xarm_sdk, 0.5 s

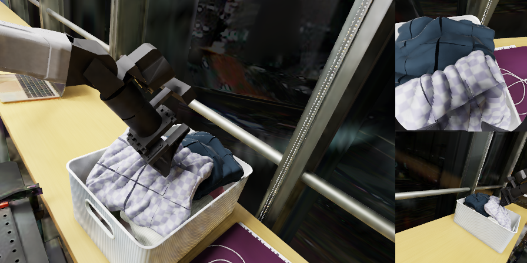R 551 -53 213, 66 -8 -74, -2 -100 10, 60. Camera 310 -412 551, 59 64 -48, 79 -57 21
arm.set_servo_cartesian([551.3, -53.2, 213.4, 172.7, -41.5, 3.8])
arm.set_gripper_position(690)

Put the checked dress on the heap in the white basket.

arm.set_servo_cartesian([486.9, -55.9, 284.0, 175.1, -39.5, 0.1])
arm.set_gripper_position(693)
